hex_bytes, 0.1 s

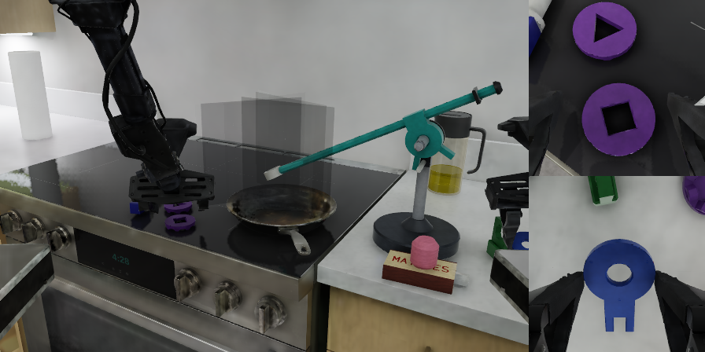R 399 325 634, 12 93 34, 99 -7 -14, 51. L -168 357 843, -4 63 78, 100 0 5, 77. Camera 397, 0 33 94, 100 0 0

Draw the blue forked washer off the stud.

81B85D8428427047C47EE800800800800800800000
